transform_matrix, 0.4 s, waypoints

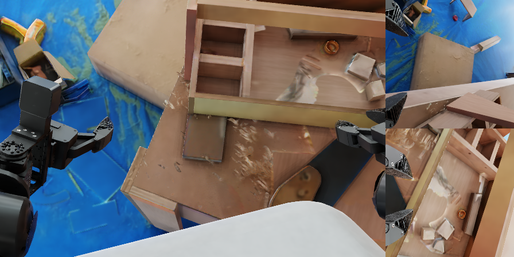R 405 -290 140, 52 18 -83, 31 -95 -1, 53. L 440 204 116, 67 -23 -70, -36 -93 -4, 92. Camera 144 6 922, 30 0 -95, -1 -100 0
right matrix: 0.794 0.314 0.520 0.405 0.258 -0.949 0.180 -0.290 0.551 -0.009 -0.835 0.140; gripper: 0.053
left matrix: 0.649 -0.355 0.672 0.440 -0.276 -0.934 -0.227 0.204 0.709 -0.038 -0.705 0.116; gripper: 0.092

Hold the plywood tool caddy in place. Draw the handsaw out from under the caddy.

right matrix: 0.762 0.433 0.481 0.443 0.378 -0.901 0.211 -0.244 0.525 0.021 -0.851 0.145
left matrix: 0.704 -0.469 0.533 0.398 -0.390 -0.883 -0.261 0.048 0.593 -0.024 -0.805 0.094
